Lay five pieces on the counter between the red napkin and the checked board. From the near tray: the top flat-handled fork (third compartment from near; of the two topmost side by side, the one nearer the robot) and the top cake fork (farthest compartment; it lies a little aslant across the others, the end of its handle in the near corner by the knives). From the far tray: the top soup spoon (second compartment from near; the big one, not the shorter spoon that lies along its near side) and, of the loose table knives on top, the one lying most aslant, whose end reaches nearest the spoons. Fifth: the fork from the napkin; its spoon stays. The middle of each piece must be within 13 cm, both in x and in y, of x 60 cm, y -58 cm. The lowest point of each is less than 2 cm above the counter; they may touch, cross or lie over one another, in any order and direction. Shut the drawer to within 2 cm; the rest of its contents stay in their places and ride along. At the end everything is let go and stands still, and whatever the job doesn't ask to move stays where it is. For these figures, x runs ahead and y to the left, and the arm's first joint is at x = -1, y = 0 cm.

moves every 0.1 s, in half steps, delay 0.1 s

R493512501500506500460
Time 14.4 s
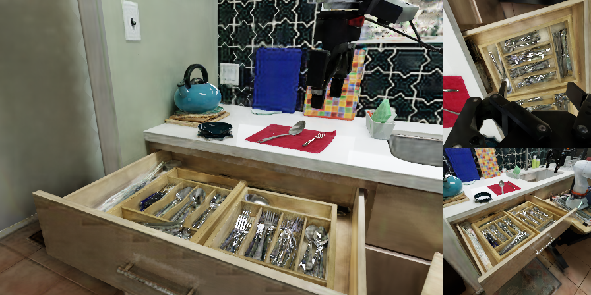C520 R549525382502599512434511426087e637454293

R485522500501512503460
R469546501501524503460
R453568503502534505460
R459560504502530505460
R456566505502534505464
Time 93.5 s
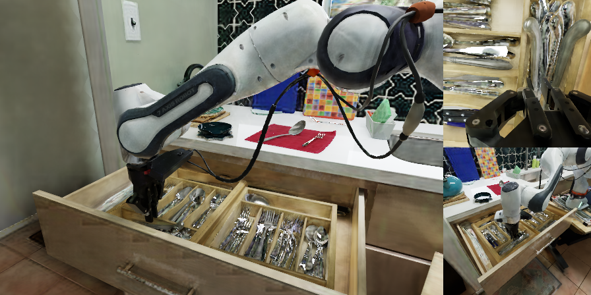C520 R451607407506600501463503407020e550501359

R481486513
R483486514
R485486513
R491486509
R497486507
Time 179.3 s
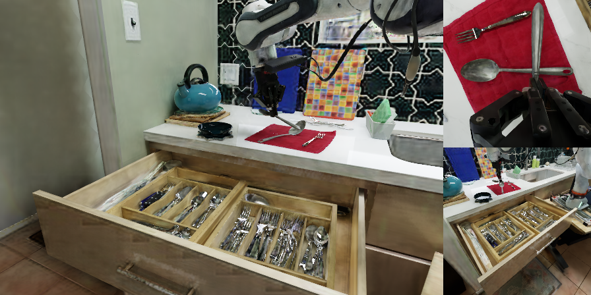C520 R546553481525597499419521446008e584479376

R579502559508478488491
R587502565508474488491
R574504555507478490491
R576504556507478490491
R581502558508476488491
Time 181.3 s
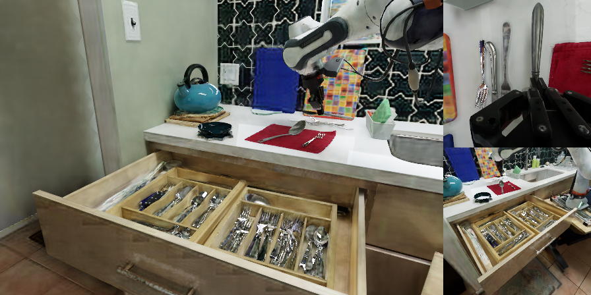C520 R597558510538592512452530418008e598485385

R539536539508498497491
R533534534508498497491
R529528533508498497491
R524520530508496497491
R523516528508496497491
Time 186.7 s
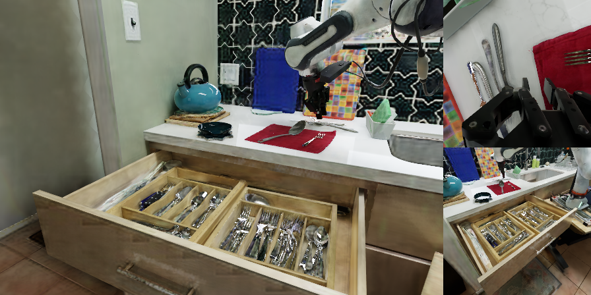C520 R594559503535593509426533441029e599478381

R478496455503556517500
R478496455502556516500
R478494455502556516500
R478494455502556514500
R478494455504556515500
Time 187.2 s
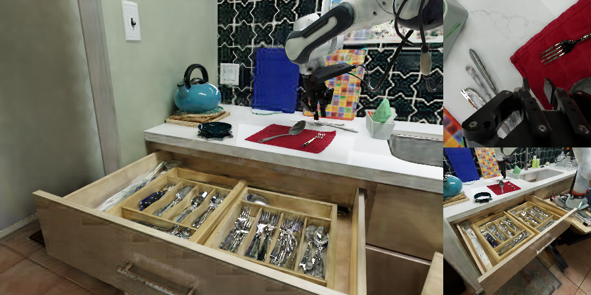C520 R591559497527596502408527472029e599476379

R477494454504556515500
R477494454503554517500
R478494457503554517500
R477494459505554518500
R478494462505554518500
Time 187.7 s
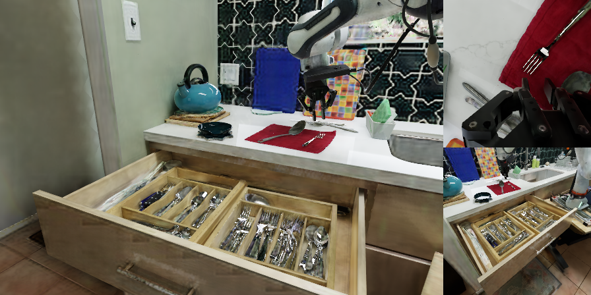C520 R587558490519598498402519506029e599472375

R477496463508556517500
R474496464508556517500
R474496464508554517500
R474494464507554518500
R474494464507554518500
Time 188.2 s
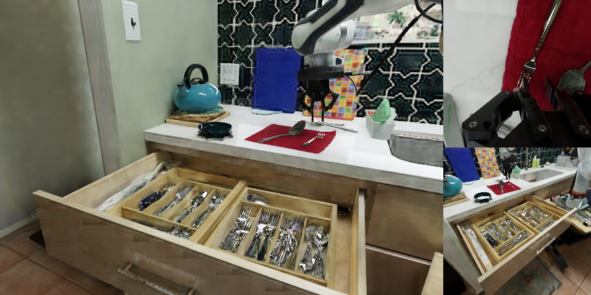C520 R583558483510599497409510539029e600467370

R477494463508548517500
R477494463507542514500
R475498463504528511500
R474500464502516510500
R479500478501508507500
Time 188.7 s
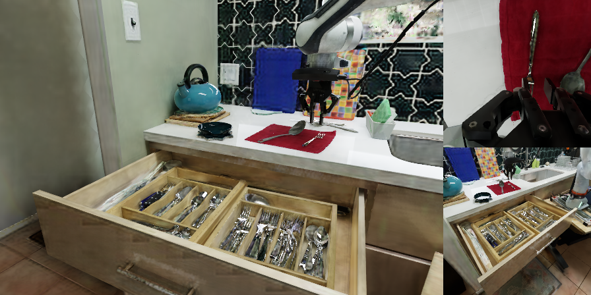C520 R580559477503600499421503561029e601462363

R483504484501506507500
R485506489502504505500
R486508492502504505500
R486504496502504505500
R487504499502502505500
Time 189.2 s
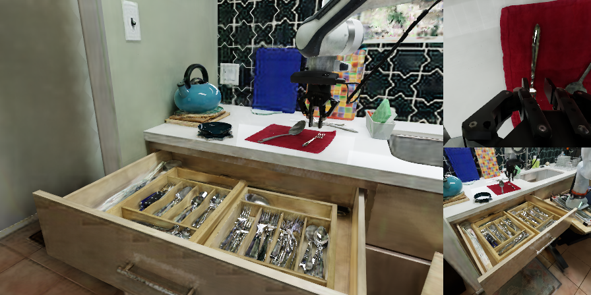C520 R578561472503600499422502563029e601460360

R490506502502502505500
R492508503502502505500
R491508505500502504500
R491504505
R490498509500502504500
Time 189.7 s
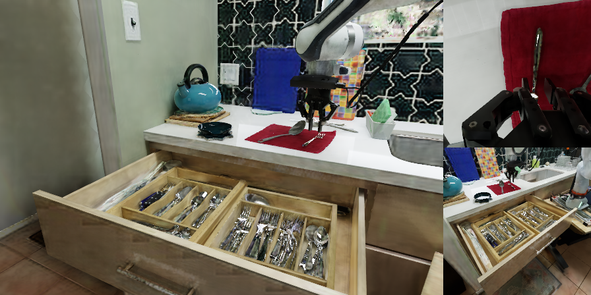C520 R577563471502600499422502562029e601459360

R491496511502504505500
R491494511502504505500
R491494511502504505500
R491494511502502505500
R493494510
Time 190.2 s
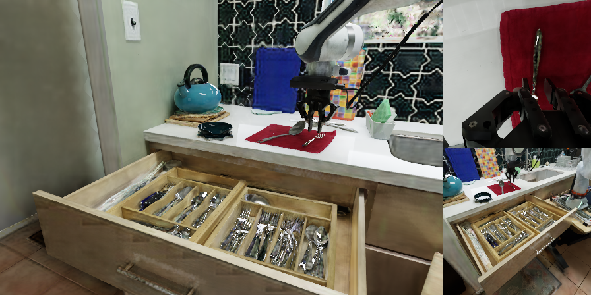C520 R577564471502600500422502563029e601459360

R496494509
R497496507
R498496505
R498498504
hold
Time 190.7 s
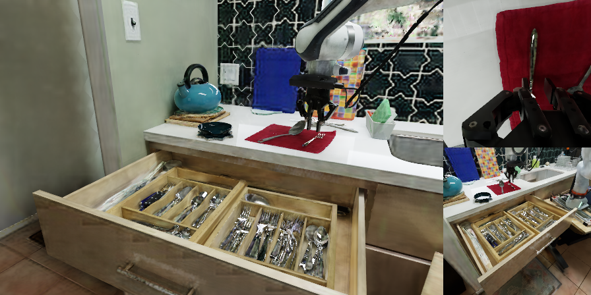C520 R576563472500600501423500564029e601459360

hold
hold
hold
R498502495
R495502487496500500500
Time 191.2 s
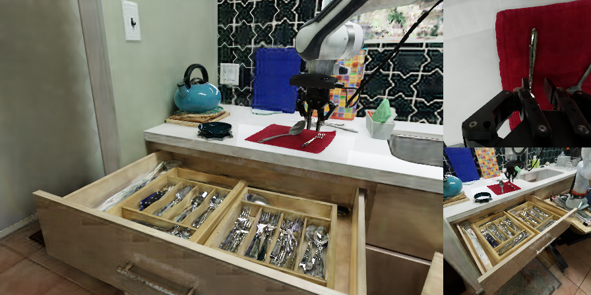C520 R576563472500600501423500563029e601459360

R485504474
R477506463
R471508452
R470510445
R474510447
R478510451
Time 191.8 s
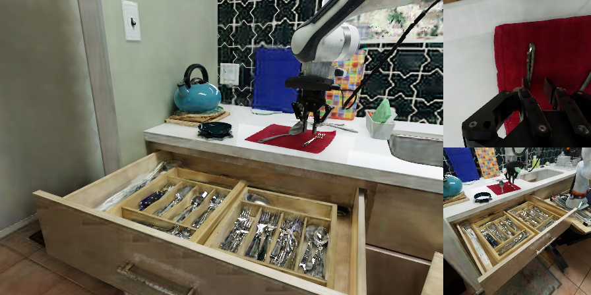C520 R571565467500600498421501562029e600459359

R485514460
R490518469
R495522478
R497522483
R498522486
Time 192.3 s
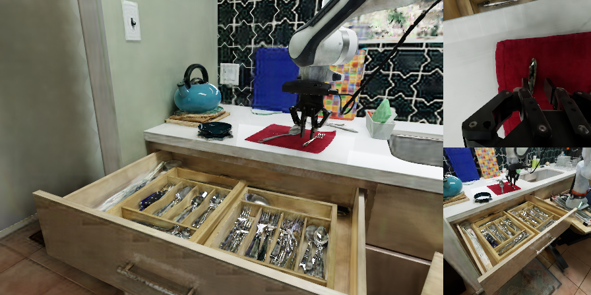C520 R569568464500600498421501562029e599458357

R497522488
R496522489
R495522491
R494520493
R494520495
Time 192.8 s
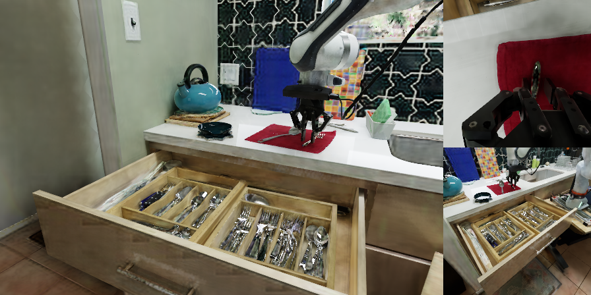C520 R570570463500600498421501562029e599458357

R494518495
R493518497
R493516497
R493512497
R493512497502504501470
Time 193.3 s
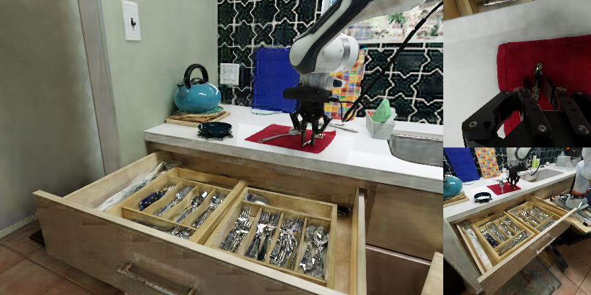C520 R570572463500600498421501562029e599458357

R493510497502504501470
R495508496502504501474
R499506497500502500484
R501504498500502500488
R502504496500500500488
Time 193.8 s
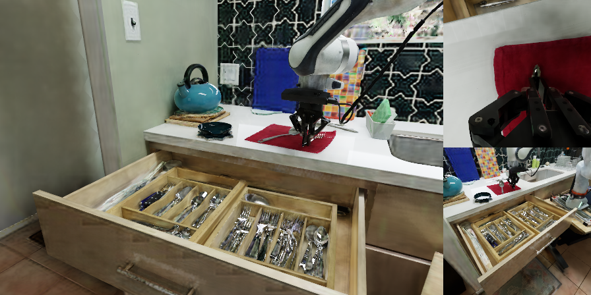C520 R568573462500600499422500563011e599458357

R502504496500500500488
R503502497
R503502497
R503502497
R503502497
R503502497
R503502497
R503492497
R503484497
R503472497
R503460497
R503446497
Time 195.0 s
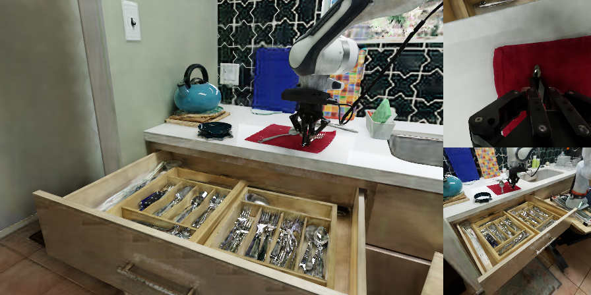C520 R568573463499600499423500563011e599458357

R504436495
R504426495
R503422497
R505436498
R506454501
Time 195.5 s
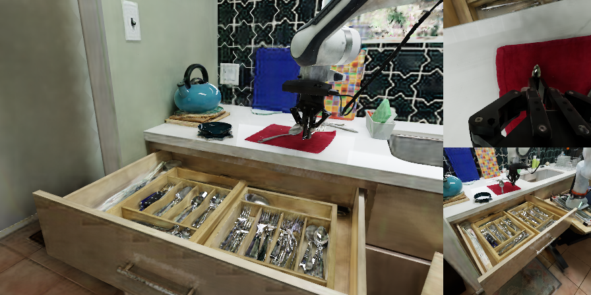C520 R568566462498600500423499563011e600457355

R506468501
R506476501
R506478501
R506478501
R507480503
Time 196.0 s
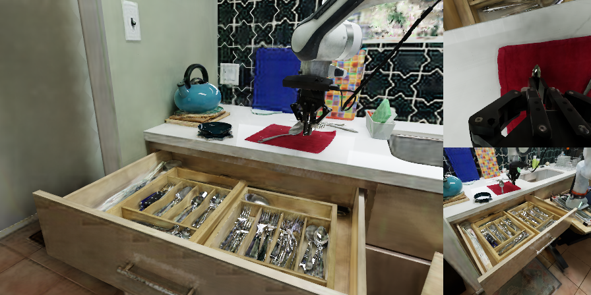C520 R568563462498600499423499563011e601456353

R507484503
R505490502
R504496500
hold
hold
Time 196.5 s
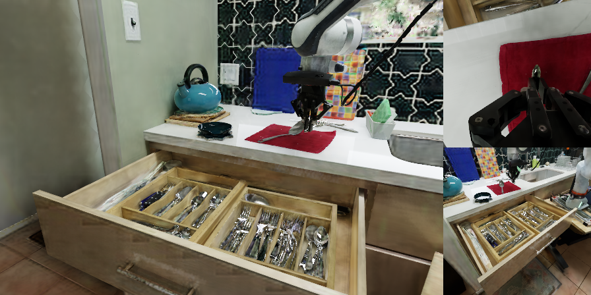C520 R569560462499600499422500563011e601456353

hold
R508496506501488498490
R516488514501476498490
R522480523501460498490
R528474530501450498490
R532476536501446498490
